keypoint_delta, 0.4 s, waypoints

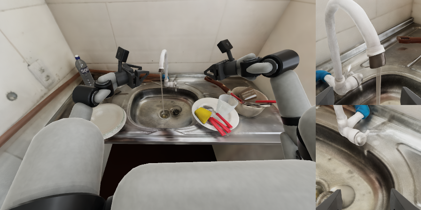R 237 296 505, -46 53 71, 84 0 55, 37. L -66 276 478, 75 10 66, 66 0 -75, 50. Base. Camera 523, 0 72 70, 100 1 0

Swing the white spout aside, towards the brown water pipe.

R500500500496500498504500503 L556516538499501501505502495 B500500501
